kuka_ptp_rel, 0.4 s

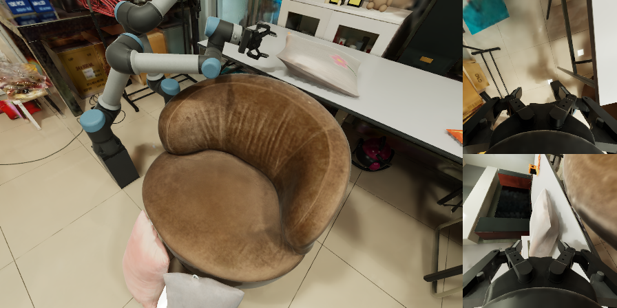R joints -139 -57 55 -164 -85 85, 569 452 888, 67 71 -24, -12 -21 -97, 80. L joints -89 -100 72 -61 -90 17, -139 616 842, -1 0 -100, 96 -28 -1, 85. Camera 1063 -428 1229, -40 53 -74, 75 66 6

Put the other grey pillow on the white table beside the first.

R: PTP_REL {A1 0.03, A2 -2.83, A3 3.33, A4 -0.52, A5 -0.03, A6 0.01}
R: GRIP(80.4)
